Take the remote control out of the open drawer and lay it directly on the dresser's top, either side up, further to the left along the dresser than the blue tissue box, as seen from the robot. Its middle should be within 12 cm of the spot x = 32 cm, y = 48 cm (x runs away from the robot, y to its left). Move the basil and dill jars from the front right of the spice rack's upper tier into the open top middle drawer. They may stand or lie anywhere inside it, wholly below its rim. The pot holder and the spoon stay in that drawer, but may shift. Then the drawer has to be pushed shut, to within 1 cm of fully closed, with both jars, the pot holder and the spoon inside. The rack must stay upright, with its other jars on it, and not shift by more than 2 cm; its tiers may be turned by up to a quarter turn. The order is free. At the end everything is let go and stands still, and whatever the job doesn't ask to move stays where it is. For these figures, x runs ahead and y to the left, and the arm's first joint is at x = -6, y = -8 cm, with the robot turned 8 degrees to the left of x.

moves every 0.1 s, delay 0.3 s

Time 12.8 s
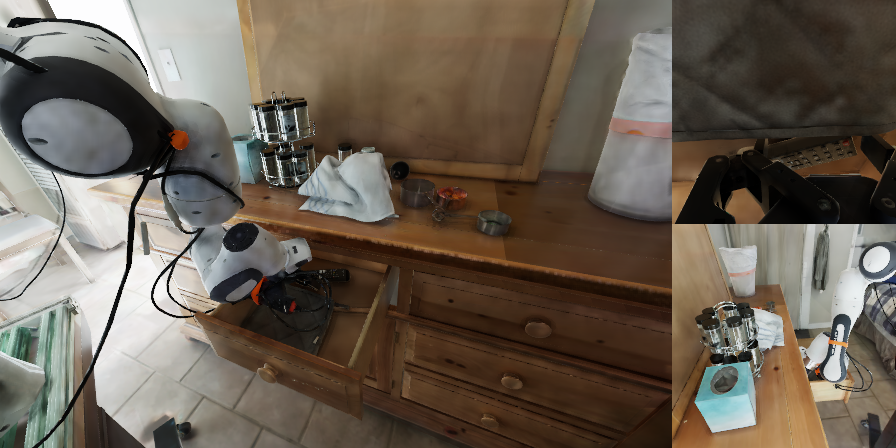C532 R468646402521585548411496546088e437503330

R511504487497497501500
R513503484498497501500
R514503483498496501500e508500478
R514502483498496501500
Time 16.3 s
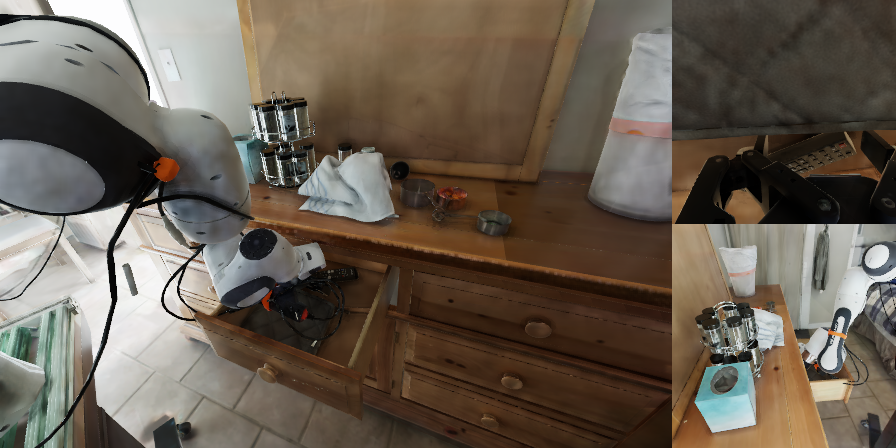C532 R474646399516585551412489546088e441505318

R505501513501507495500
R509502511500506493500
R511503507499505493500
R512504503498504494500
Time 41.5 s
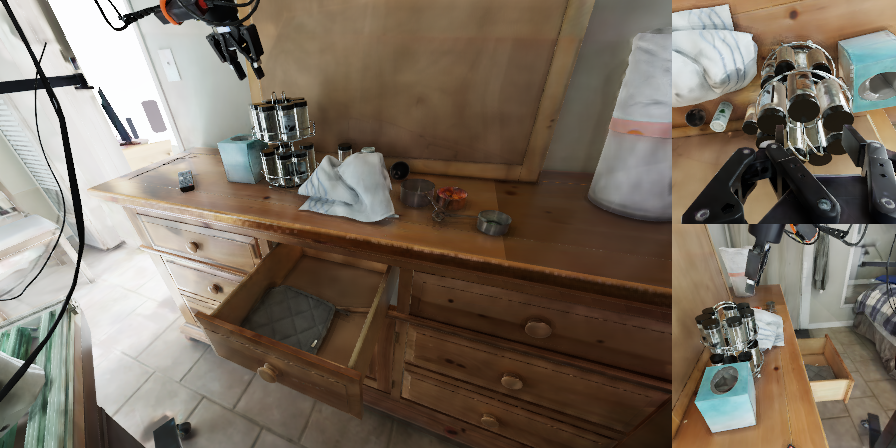C532 R451509438520593530416500555058e376439316

R498512499496504504491
R498522500493508507492
R498530502490511509500
R499536504489512511500
R500538506489513511500
R501536507489513511500
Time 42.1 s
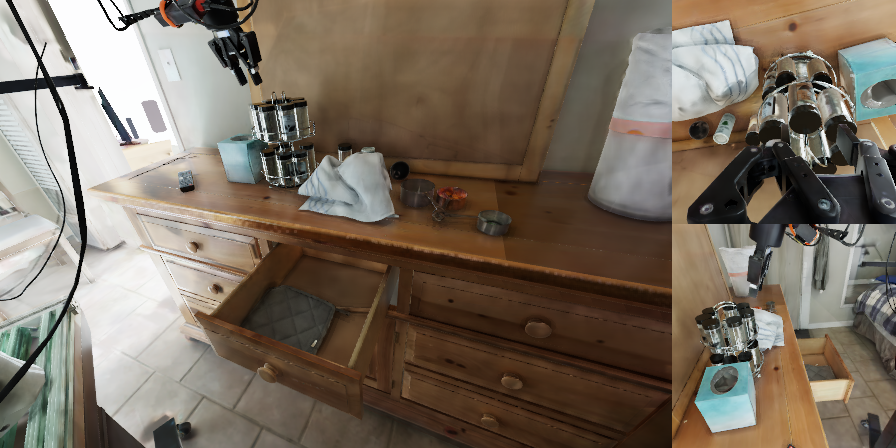C532 R449512436517596523419500559049e377440318

R501533508490512511500
R505525512492509509500
R509519515495507507500
R512511516497504504500
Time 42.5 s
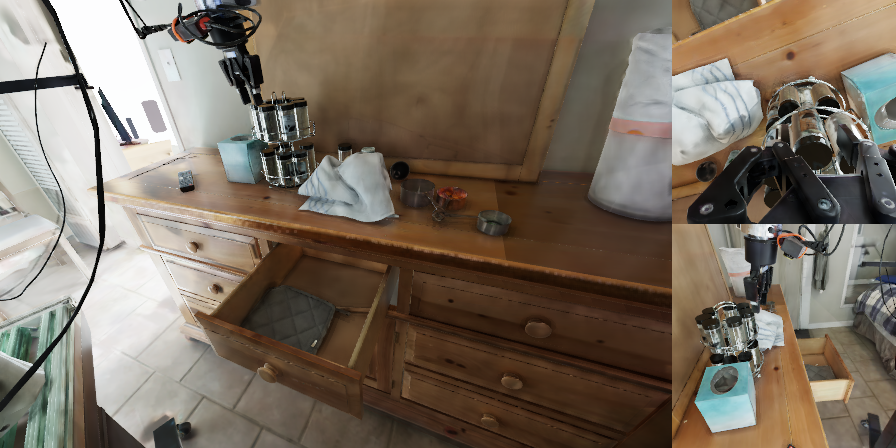C532 R448524435509599509428500569049e385443324

R512506516499503503500
R511502515
R510501515
R509500513
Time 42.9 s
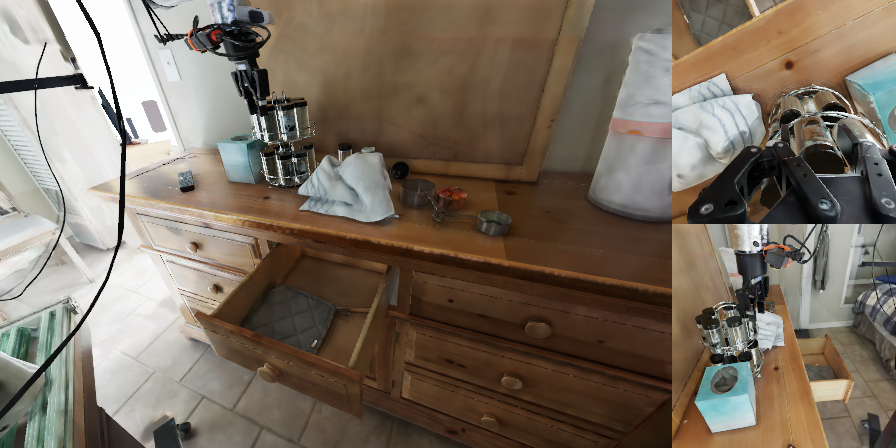C532 R450529437504600502433501574049e391448330

R508501512
R506501510
R504501507
R502501505
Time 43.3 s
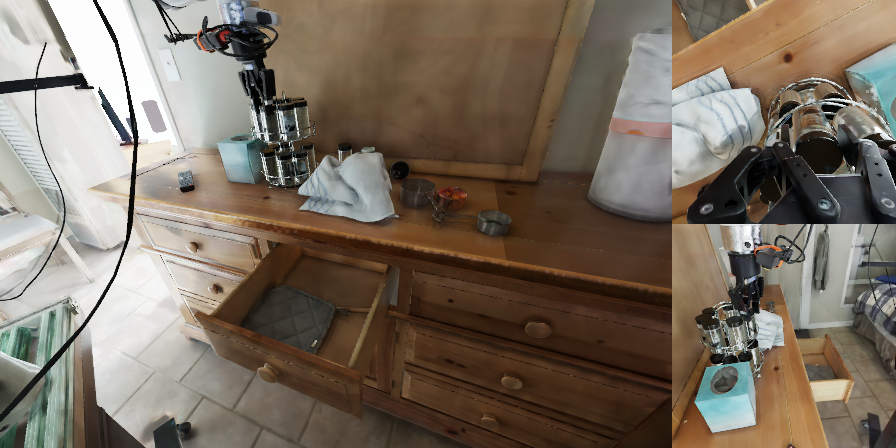C532 R453530440503600502434500575049e394451333

R501501504
R500501504
R500501503
R500501503
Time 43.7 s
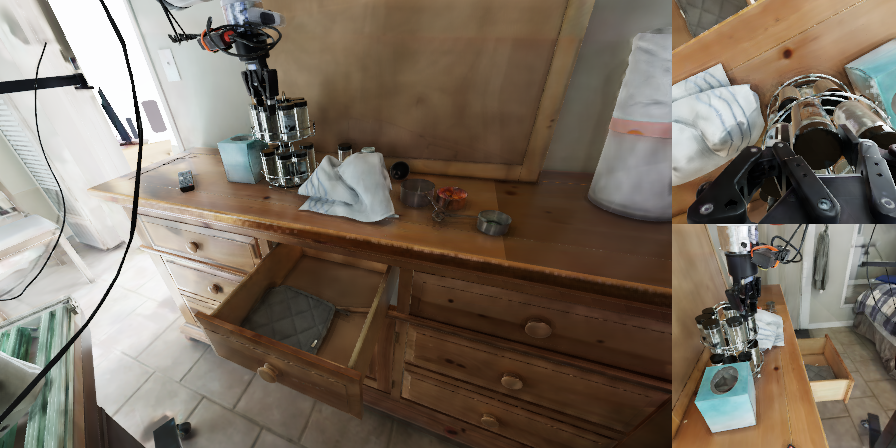C532 R454530441503600502434500575049e396452335

R500501502
hold
hold
hold
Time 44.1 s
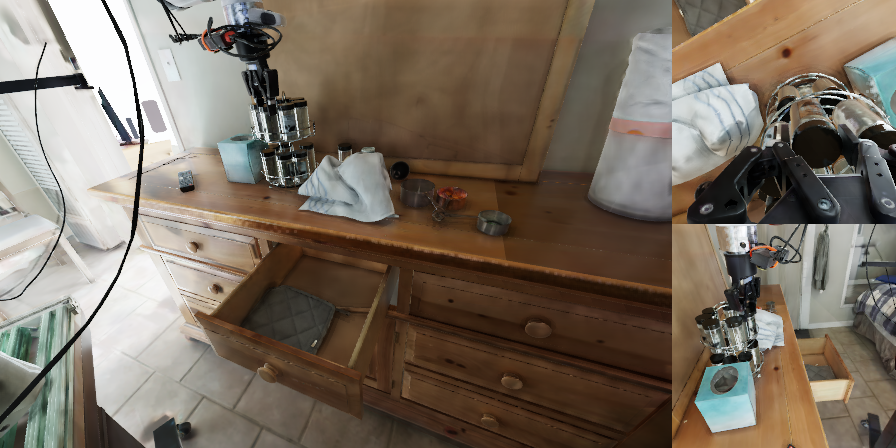C532 R454530442502600502434500575049e396453335

hold
hold
R500499499500500500460
R500499499500500500460
R500499499500500500460
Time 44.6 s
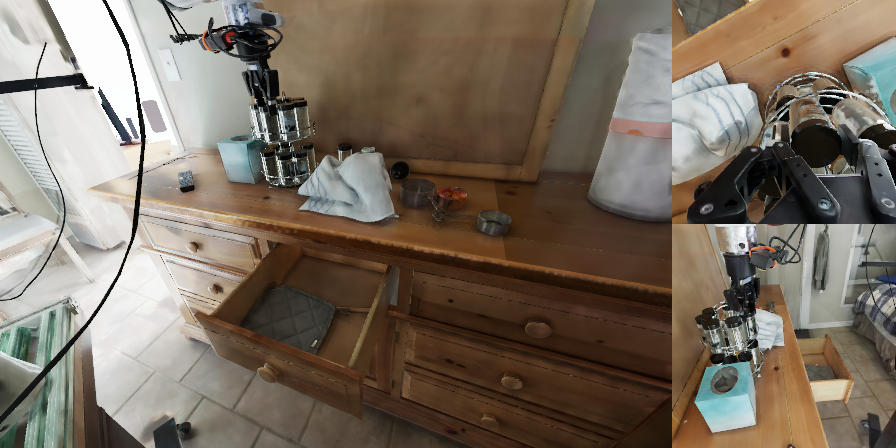C532 R454530442502600502434500575049e396453335

R500499500500500500460
R500493500500500500460
R500488500500500500460
R500483500
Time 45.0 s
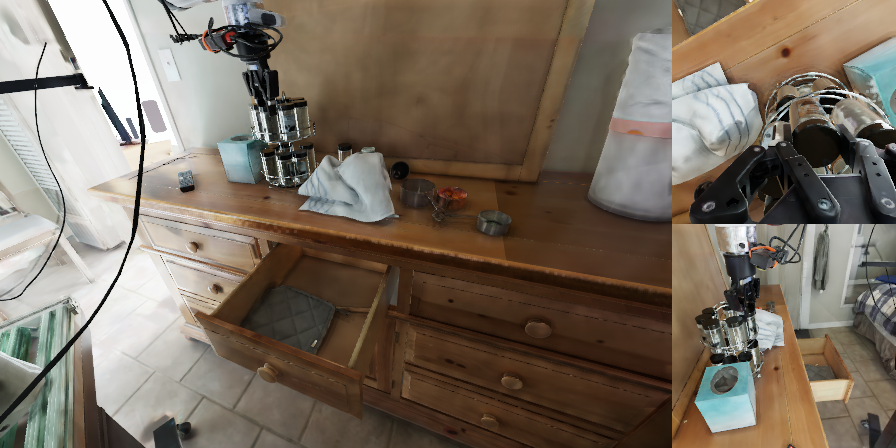C532 R454530442502600502434500575045e396453335

R499480500
R499475500
R498471499
R495473496
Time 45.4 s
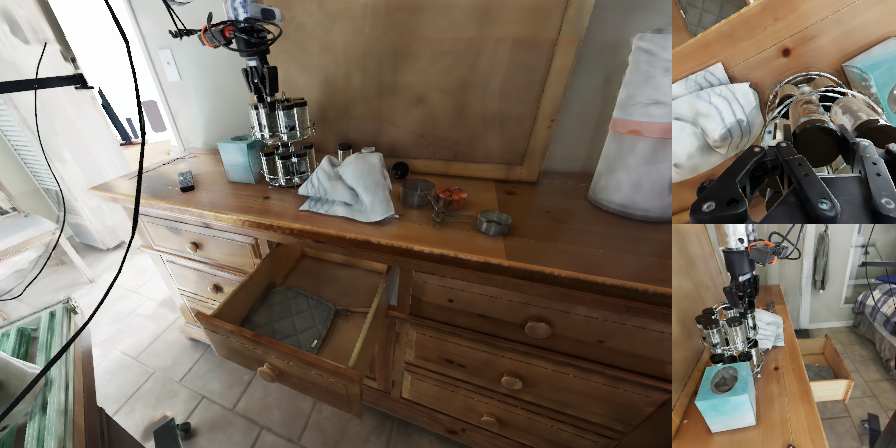C532 R455527442502600502434500575045e396453335

R491476493
R489483492
R488488492
R489494493
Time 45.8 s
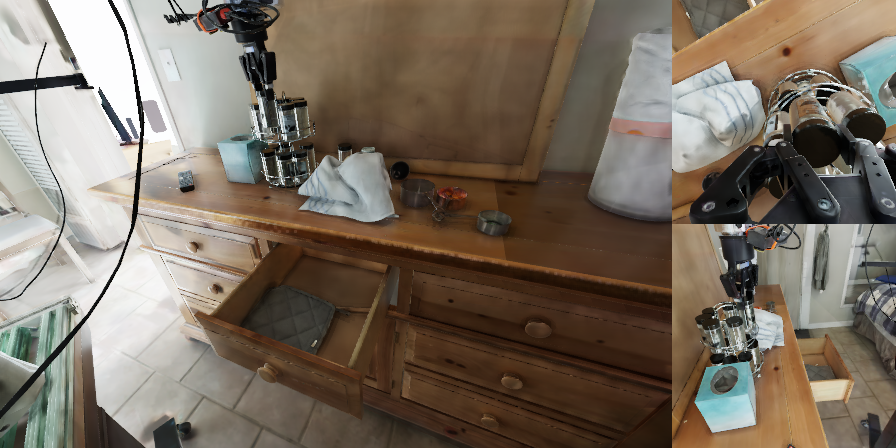C532 R455520442503600502435500576045e395453335

R490497494
R491500495
R491500495
R492500495
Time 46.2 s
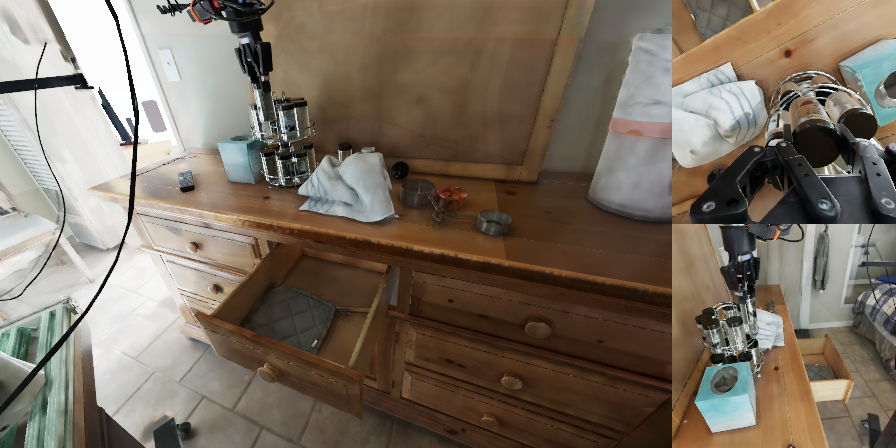C532 R454517441504600502434501575045e394451334

R492500496
R493499496
R496499497
R499499498
hold
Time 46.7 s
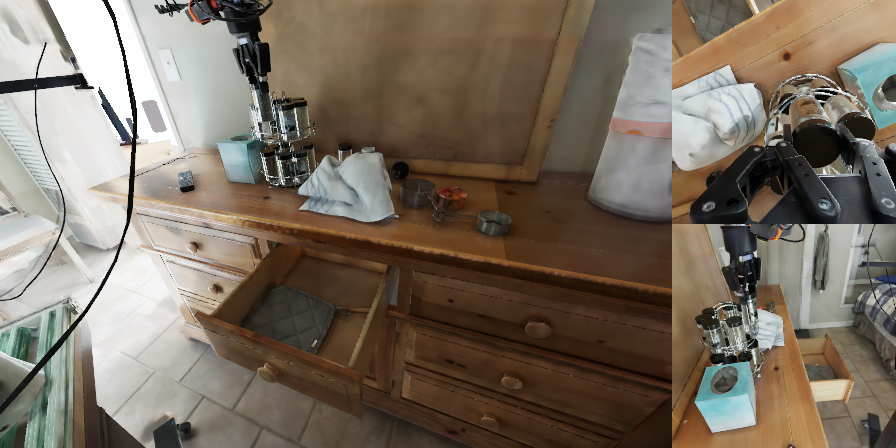C532 R452517440503600501434501575045e393451334

R502501502
R502502503
R502501504
R501501504
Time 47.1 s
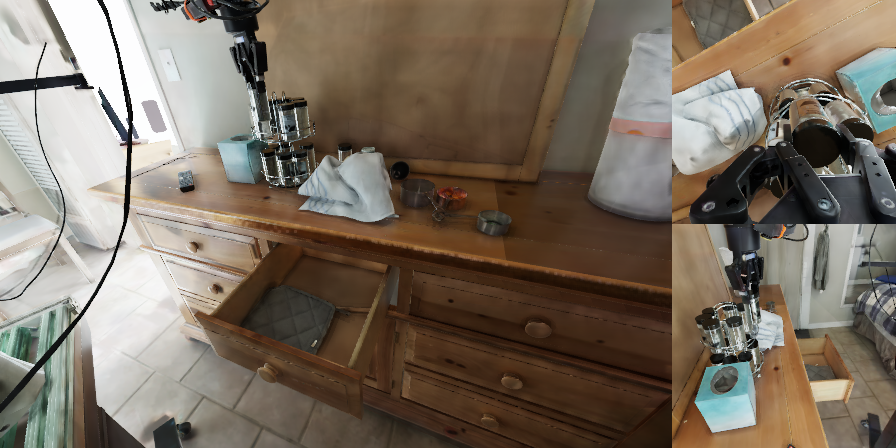C532 R451516438502600501435500576045e392450333

R501500503
R501500502
hold
hold
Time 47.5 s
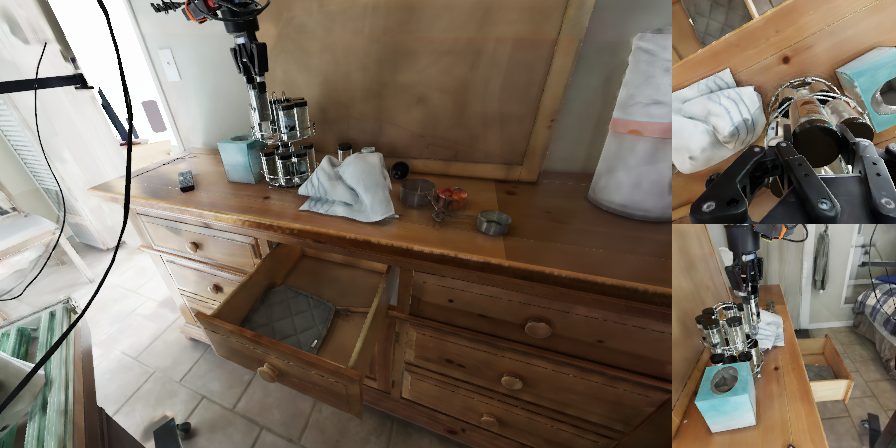C532 R451516439502600502434500575045e393450332

R500501493
R499501485
R499503466
R498504449499501499490
R500509429499502499490
R502514416499503498490
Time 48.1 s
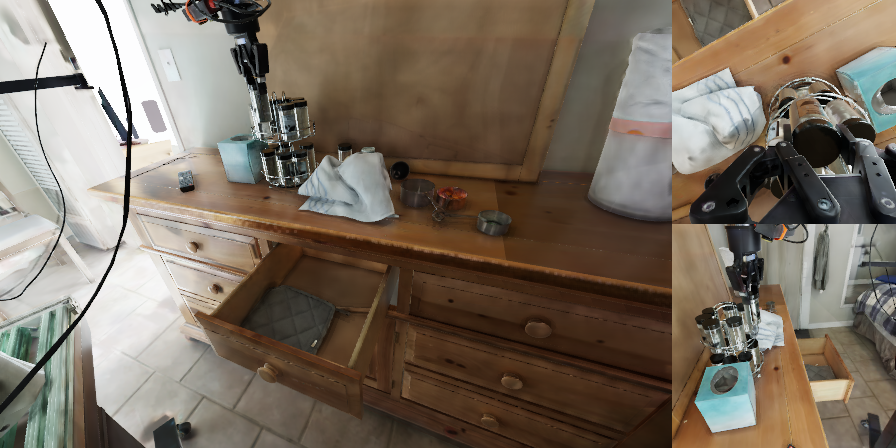C532 R452517438502600503434499575045e392449331

R509523410499503498490
R514530408500503498490
R520536412500503498490
R523540417
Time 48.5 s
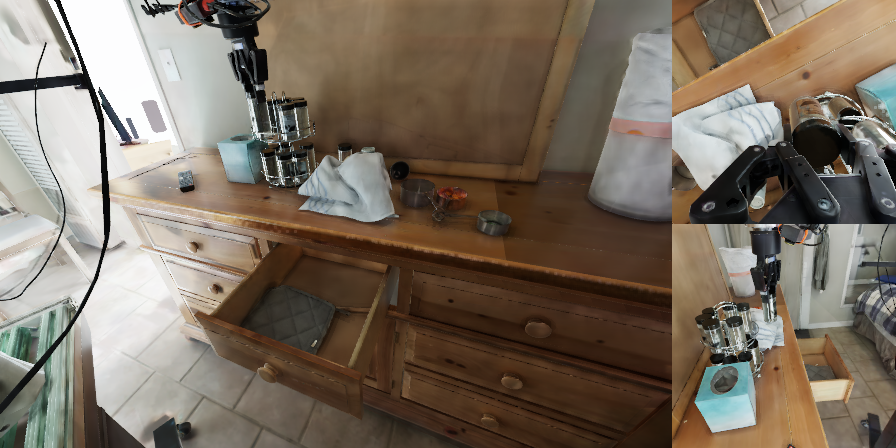C532 R454520421501600502435499576045e386443322

R525541423
R526541427500501499490
R527540429500502499490
R528540431
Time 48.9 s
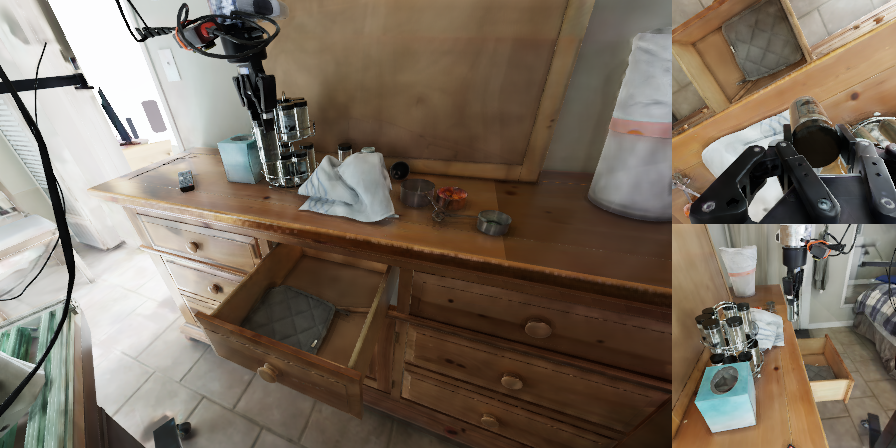C532 R463532395502600501437500578045e379439312

R529539432
R530539433501501499490
R529546439501501499490
R529553444501502500490
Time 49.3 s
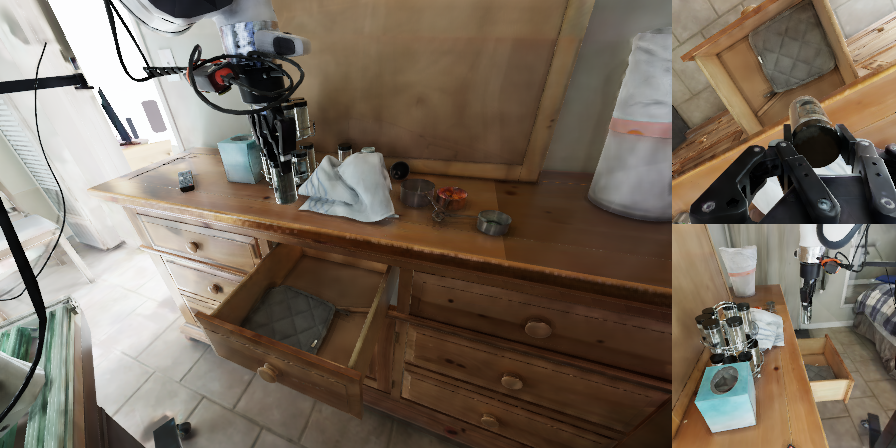C532 R473546373502600501439500580045e379438308

R525565456
R523574465500502500490
R518583479499502500490
R514588488499502500490
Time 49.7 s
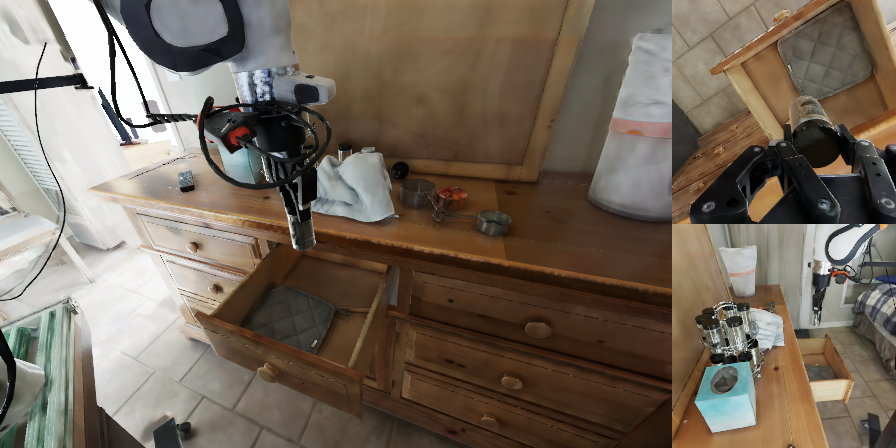C532 R481560352503600502442500581045e384439307

R512589494498502500490
R511589497498502500490
R511582499
R512575500498502500490
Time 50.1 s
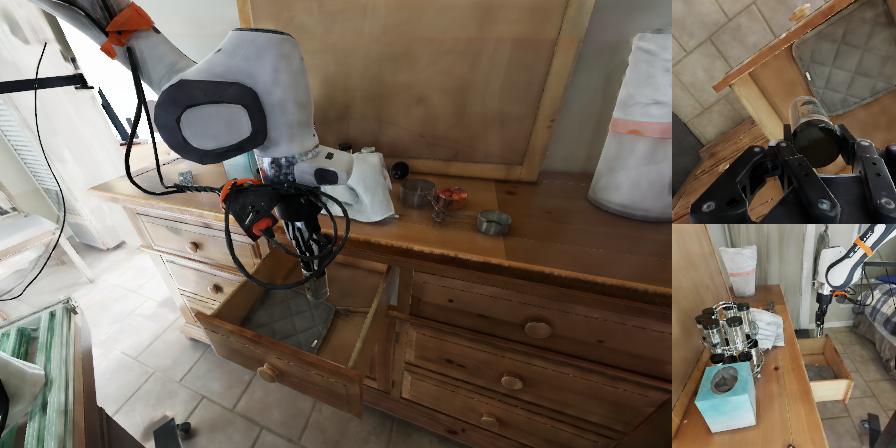C532 R485584344503600503445499583045e398445309

R514566502
R515559503
R514553504
R513548504
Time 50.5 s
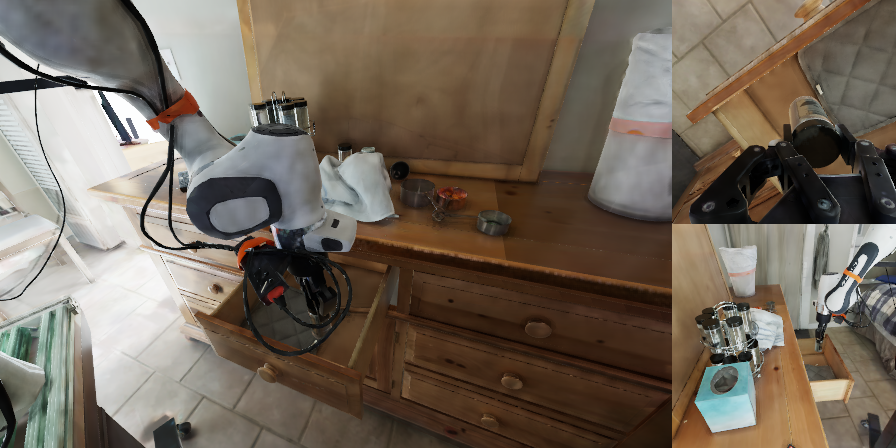C532 R485608342502600503447498585045e414456312

R512540504
R511532504
R511524504
R510518504
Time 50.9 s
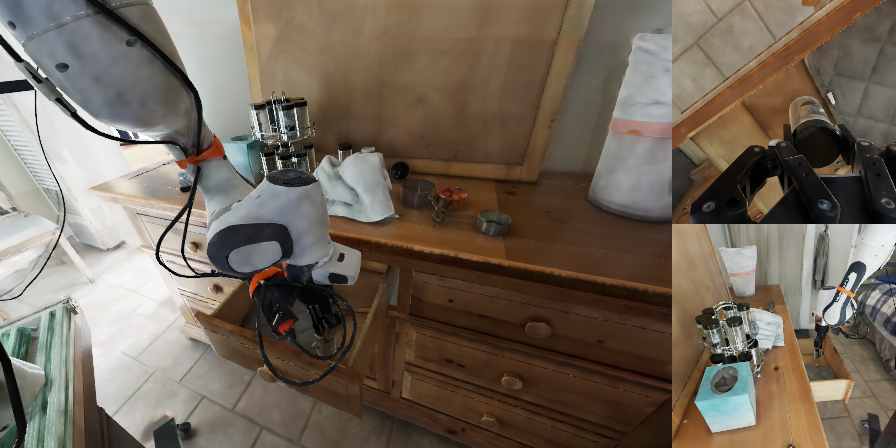C532 R486623341502600504447498585045e423465315

R509512504
R508508504
R507505504
R507504503
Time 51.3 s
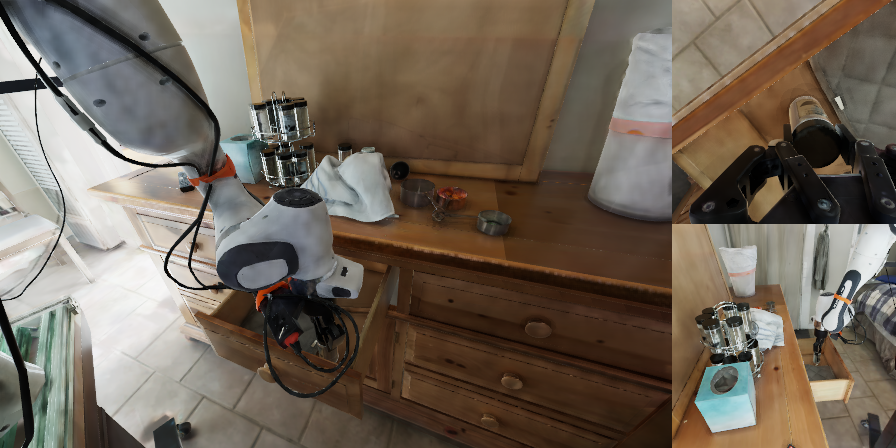C532 R487629341502600504447498585045e427471317

R505504503
R503503502
R501502500499500500514
R500501499500500500513
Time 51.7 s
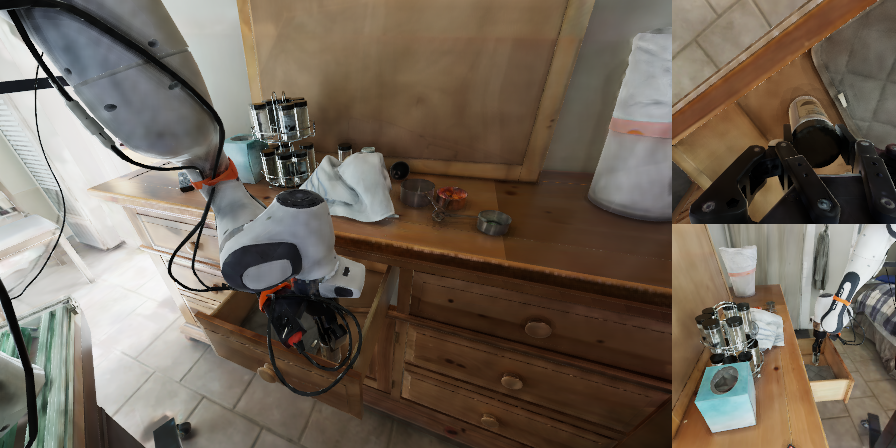C532 R488630342503600502447499585045e428472318

R499499498500500500513
R499499499500500501508
hold
hold
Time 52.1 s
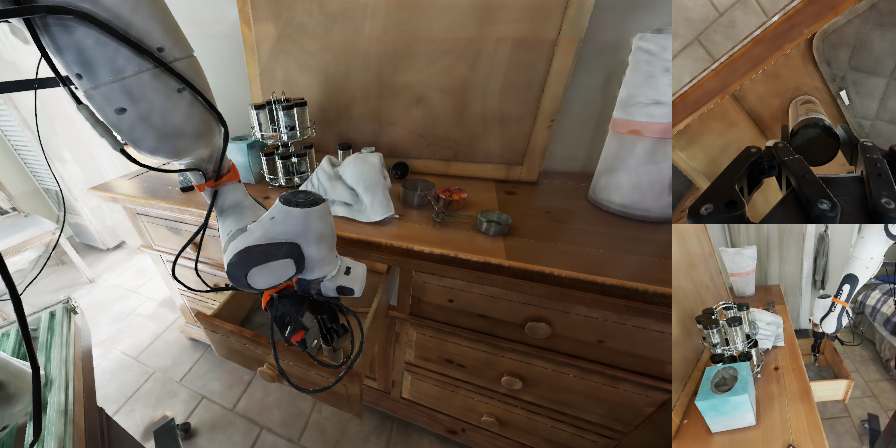C532 R489631342503600501447500585053e428473319

R498499500
R498499500
R498499500
R498499500
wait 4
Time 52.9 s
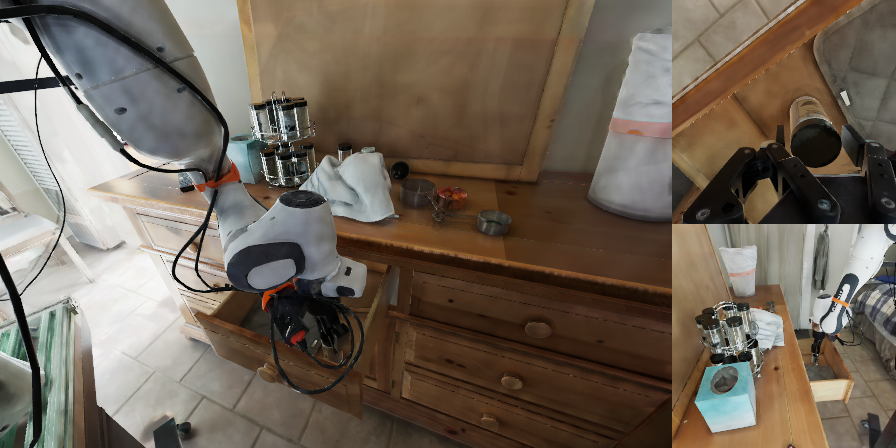C532 R489631342503600501447500585057e428473319

hold
hold
R499491500
R499482500
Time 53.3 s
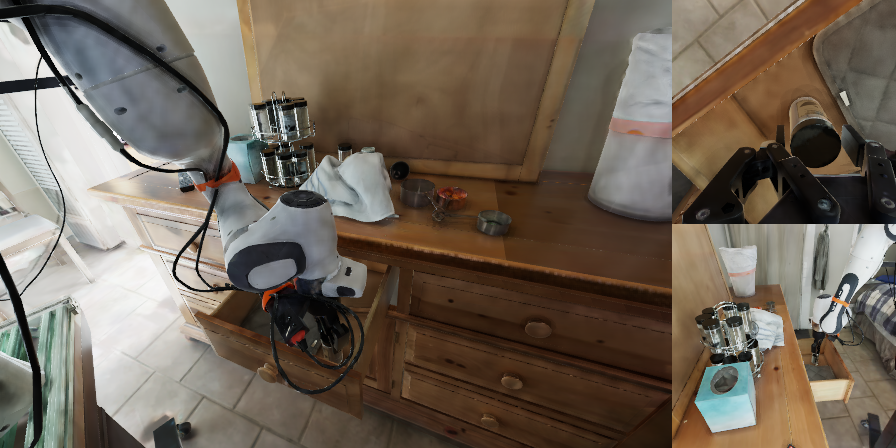C532 R489631342502600501447500585057e428473318

R499465501
R497451501
R493434502500498500500
R488421502500496500500
R484412502500494500500
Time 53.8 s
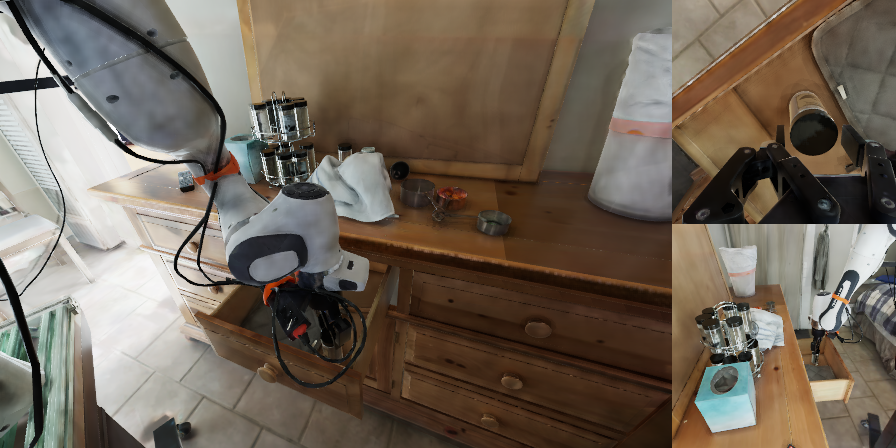C532 R490627343502600501447500585057e426470318

R481407502501492500500
R479407506501491499500
R478408510502491499500
R477413521503490499500
